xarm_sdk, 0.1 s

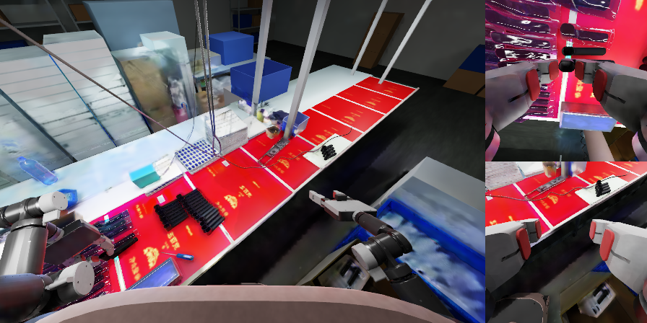R 543 -416 202, 76 -1 -65, -1 -100 -1, 106. L 277 631 100, 1 1 -100, 70 -72 0, 30. Base. Camera 79 2 940, 69 0 -73, 0 -100 0
right.set_servo_cartesian([542.7, -415.7, 201.9, -179.4, -49.4, -1.2])
right.set_gripper_position(849)
left.set_servo_cartesian([276.5, 630.9, 100.3, 180.0, -0.5, 44.1])
left.set_gripper_position(240)
base.move(0.0, 0.0, 0.0)

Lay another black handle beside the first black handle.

right.set_servo_cartesian([542.9, -415.4, 201.7, -179.4, -49.3, -1.2])
right.set_gripper_position(850)
left.set_servo_cartesian([276.9, 631.2, 89.7, 179.8, -0.5, 44.1])
left.set_gripper_position(236)
